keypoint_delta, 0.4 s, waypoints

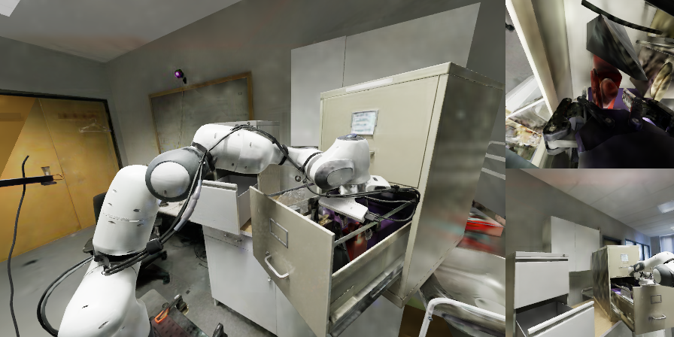R 348 372 526, 22 96 14, -51 0 86, 76. Camera 639, -1 24 97, 100 5 0

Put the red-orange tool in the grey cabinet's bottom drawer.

R502501501477500537522500462
